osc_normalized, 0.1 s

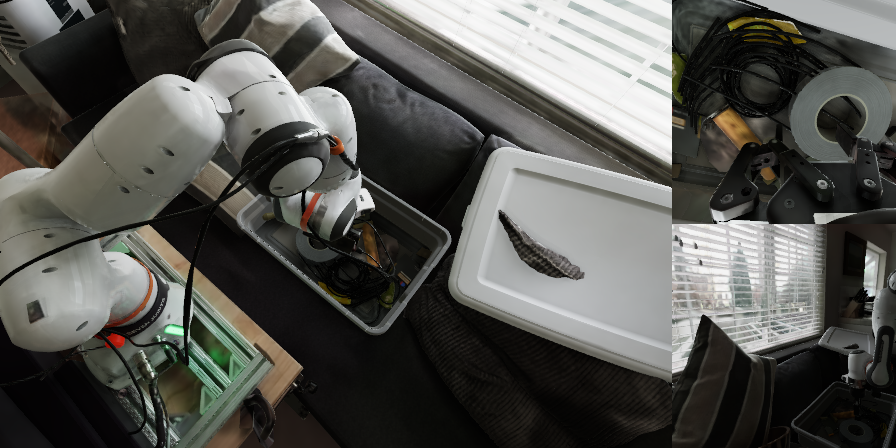R 454 -99 117, -7 1 -100, -27 96 2, 68. Camera 110 -396 1119, 34 30 -89, 66 -75 0

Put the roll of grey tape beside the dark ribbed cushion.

[-0.002, 0.006, -0.059, 0.000, 0.000, 0.000, -0.53]
